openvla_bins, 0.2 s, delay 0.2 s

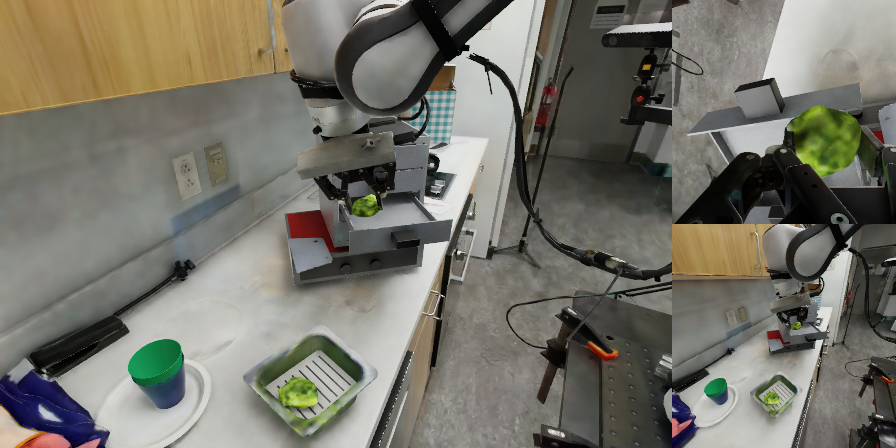R 53 -33 636, 27 71 66, -96 14 24, 51. Camera 545, -3 -88 -47

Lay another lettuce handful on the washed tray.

140 124 138 128 123 122 146
